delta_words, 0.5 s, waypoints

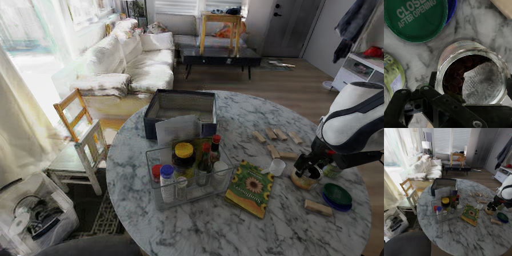R 443 521 424, 0 100 -2, -96 0 -30, 84. Camera 566, 3 62 78, 100 -5 0

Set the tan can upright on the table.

R down 2 away 5 tipaway 1 ccw 1 close 40
